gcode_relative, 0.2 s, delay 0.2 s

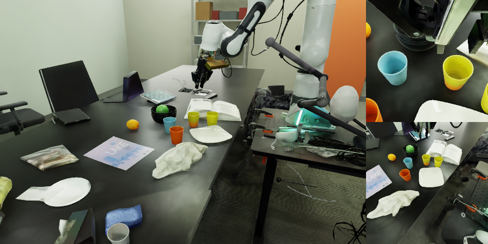R 533 32 286, 25 -14 -96, -51 -86 0, 29. Camera 98 1264 614, 37 -85 -38, -92 -39 -1

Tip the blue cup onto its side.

G91 G1 X14.1 Y10.8 Z-14.1 A-1.5 B-1.0 C-1.4 S28.4
